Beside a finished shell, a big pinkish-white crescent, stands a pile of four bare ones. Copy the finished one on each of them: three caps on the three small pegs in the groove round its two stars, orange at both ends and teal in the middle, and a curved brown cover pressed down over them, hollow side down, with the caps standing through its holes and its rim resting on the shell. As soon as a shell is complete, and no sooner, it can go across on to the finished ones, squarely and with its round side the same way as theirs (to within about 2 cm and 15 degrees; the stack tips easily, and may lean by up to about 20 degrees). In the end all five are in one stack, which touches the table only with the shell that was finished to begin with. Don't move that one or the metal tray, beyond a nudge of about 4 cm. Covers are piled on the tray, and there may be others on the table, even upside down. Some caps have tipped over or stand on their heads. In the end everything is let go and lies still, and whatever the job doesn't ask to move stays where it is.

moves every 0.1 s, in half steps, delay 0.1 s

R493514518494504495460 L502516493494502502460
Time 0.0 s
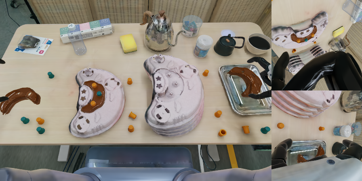C559 R592623333463578551490442581098e617561255 L397615326555570546489451587098e381545250

R486528535488506487460 L505534486488506501460
R469552570476508478472 L510570473476512505472
R463574594466512468488 L514598462469516508488
R445580605464510467495 L518614454463518510500
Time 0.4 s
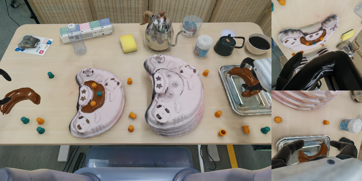C559 R590632343481588542488455588048e615561263 L398625322555576535495461592048e381546252

R441582605464508467500 L517616453461520511500
R440582608465504466500 L518616454462522513500
R442582610467502465500 L517612455465520513500
R451576593473500470500 L515596467473516510500
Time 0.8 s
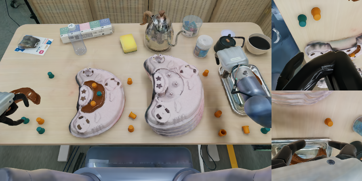C559 R582650364511598518485484598045e603565285 L401649312551586506510488599046e382551257

R457572574478498477500 L509582476480512507500
R477556539487498485500 L503556488491506504500
R485540516495500496500 L502536496
R497522502 L500516500
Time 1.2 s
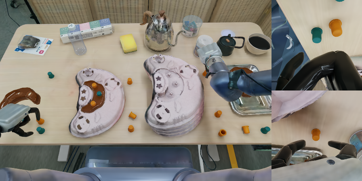C559 R576663377525597505483499599045e586571298 L403663308547588492518499598045e383558260

R498508501 L500504500
hold
hold
hold
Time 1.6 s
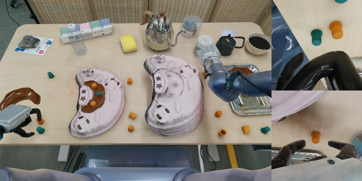C559 R576665377525597504483500599045e585573298 L403664308547588492518499598045e383560260

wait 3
R510506500 L497512500
R523510501 L497522500
R526530498 L499536498
R520548497 L502544499
R508544494 L503534498
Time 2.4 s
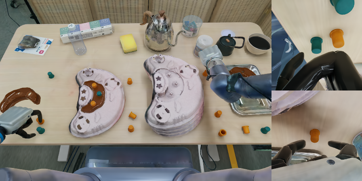C559 R579668378525597505483499599045e584575297 L402669308546588492517500599045e384564260

R504530495 L504520499
R502512499 L502510499
R502506496 L504504499
R503502498
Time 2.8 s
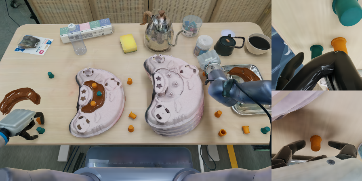C559 R579673378525597504483500599045e582580296 L402673308546588492517500599045e385568260

R503502498
R503502498
R503502498
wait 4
R500500500500498497460 L500500500498500501460
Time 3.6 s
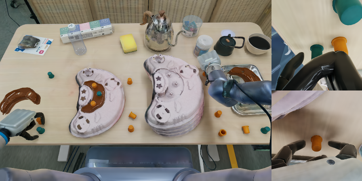C559 R580673377525597504483500599045e582580296 L403673308547588492517500598045e385568260

R500500500500498497460 L500500500498500501460
R500500500500500500488 L498498501500500500487
R501498502500500500487 L496498501500500500487
R501498502500500500487 L496498501501500502487
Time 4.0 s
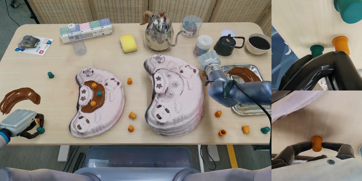C559 R579674377526597504483500598016e582580296 L403673308547588491518500598017e385568260

hold
hold
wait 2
R500480500
R499460498
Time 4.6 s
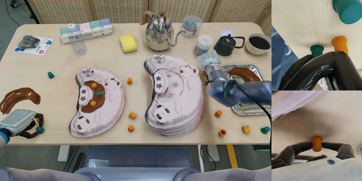C559 R580673377526597504483500598017e583578296 L403673308546588492518500598017e385568260

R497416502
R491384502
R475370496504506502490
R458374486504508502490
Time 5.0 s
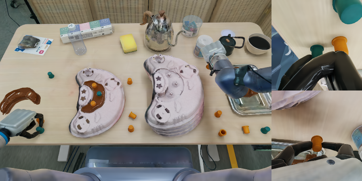C559 R579656376526596504484501599008e588565299 L403673308546588492518500598017e385568260

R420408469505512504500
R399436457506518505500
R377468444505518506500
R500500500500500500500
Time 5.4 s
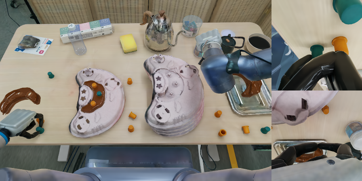C559 R563638369524597505495496600000e584556304 L403673308546588492518500598017e385568260

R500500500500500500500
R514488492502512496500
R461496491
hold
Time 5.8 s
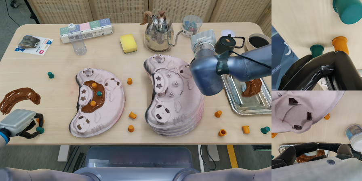C559 R560637368524597505497496600000e580557305 L403673308546588492518500598017e385568260

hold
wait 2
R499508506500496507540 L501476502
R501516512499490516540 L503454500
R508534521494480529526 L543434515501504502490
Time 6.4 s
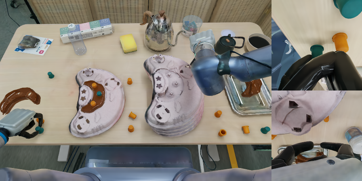C559 R559638369520598505494496600022e583557304 L403670307546588492518500598017e384565260

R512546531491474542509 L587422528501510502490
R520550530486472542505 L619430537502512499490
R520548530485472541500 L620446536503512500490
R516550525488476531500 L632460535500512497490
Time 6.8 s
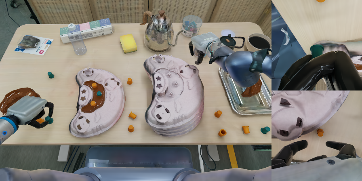C559 R559647376489599500476498597037e595558295 L421656313543590490525499597017e384555265

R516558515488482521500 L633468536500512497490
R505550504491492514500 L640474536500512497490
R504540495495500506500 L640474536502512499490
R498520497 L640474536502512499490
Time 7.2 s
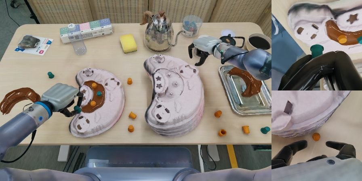C559 R561656379476597492466499594037e599574286 L448650320540591487534498594017e389559276

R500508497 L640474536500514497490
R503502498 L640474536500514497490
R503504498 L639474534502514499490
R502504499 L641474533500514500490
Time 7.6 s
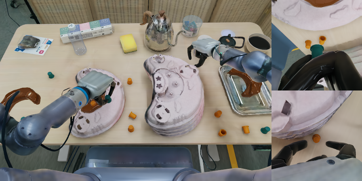C559 R561657379476597492466500594037e598577285 L476644328539591485543497590017e404566293

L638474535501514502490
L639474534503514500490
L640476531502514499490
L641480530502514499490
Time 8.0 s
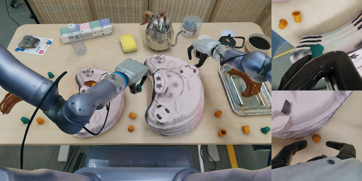C559 R561657379476597492466500594037e598577285 L503639336536592483552496586017e426566307

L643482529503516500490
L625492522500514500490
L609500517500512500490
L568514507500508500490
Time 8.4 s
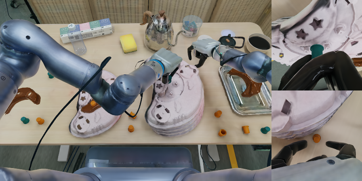C559 R561657379476597492466500594037e597577285 L529636343534592481559495581017e446563310

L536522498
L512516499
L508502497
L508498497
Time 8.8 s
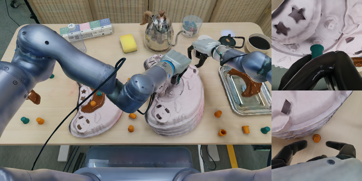C559 R561657379476597492466500594037e597577285 L535639344533592480561495579017e452565310

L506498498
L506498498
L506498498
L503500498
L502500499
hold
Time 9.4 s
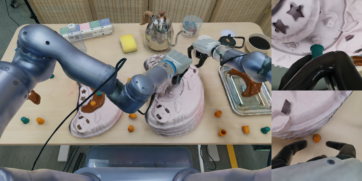C559 R561657379476597492466500594037e597578285 L536639343533592480561495579017e452565310

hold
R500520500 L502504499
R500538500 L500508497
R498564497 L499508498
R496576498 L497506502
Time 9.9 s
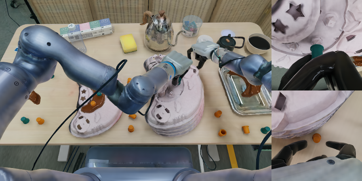C559 R562662379478597492465500594037e593584283 L536640343533592480561495579017e453566310

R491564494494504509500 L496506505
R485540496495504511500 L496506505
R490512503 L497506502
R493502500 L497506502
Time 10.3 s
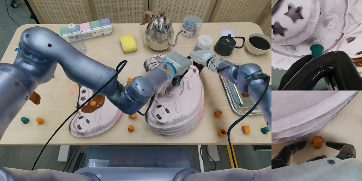C559 R562674379477597491466500594037e581594282 L536641343533592480562495579017e453566309

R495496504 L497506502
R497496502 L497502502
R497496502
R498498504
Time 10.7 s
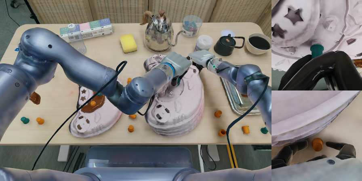C559 R561674378475596491466500594037e581595282 L536642343533592480562495579017e452567309

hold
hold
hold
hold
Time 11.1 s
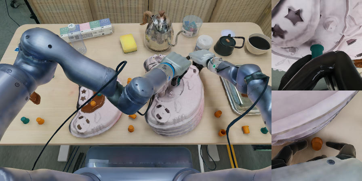C559 R561674379475597491466500594037e581594283 L536642344533592480561495579017e452567309

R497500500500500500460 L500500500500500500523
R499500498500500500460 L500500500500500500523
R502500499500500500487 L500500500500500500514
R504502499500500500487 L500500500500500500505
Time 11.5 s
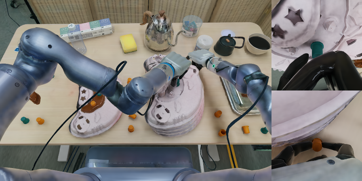C559 R561673379475596491466500594017e581595283 L536642344533592480561495579029e452567309

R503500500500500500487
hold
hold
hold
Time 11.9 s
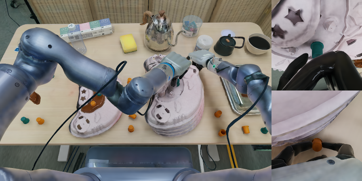C559 R561674379475596491466500594017e581595283 L536642344533592480561495579030e452566309

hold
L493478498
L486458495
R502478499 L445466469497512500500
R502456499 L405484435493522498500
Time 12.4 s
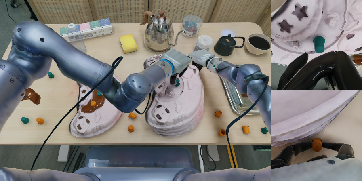C559 R560673379474596491467500594017e583593283 L533637341533592479563495577030e447563310

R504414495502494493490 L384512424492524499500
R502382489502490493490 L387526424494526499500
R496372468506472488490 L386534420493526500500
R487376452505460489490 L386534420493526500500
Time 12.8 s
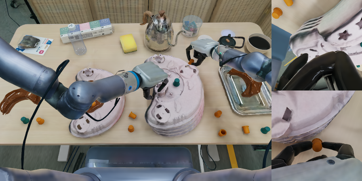C559 R558653377473596490462499593017e598578283 L511639326530590469576498565030e421561305

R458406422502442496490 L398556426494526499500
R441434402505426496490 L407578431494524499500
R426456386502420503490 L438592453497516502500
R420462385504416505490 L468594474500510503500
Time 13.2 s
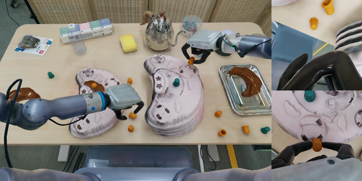C559 R549636361486598485425499566017e606571277 L491652312525588460585500553030e398567287

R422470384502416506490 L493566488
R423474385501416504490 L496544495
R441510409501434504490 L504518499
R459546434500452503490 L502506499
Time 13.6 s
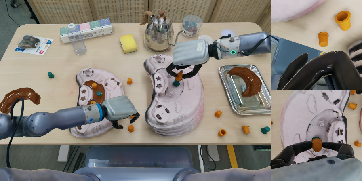C559 R534631339494598483401496511017e603573281 L488664310523588459587500550030e396580275

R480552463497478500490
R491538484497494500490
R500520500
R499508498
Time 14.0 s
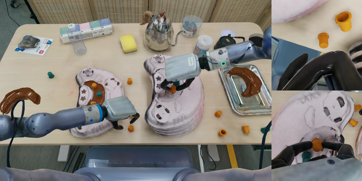C559 R531639332497598482400496496017e598577284 L488664310523588459587500550030e396581274

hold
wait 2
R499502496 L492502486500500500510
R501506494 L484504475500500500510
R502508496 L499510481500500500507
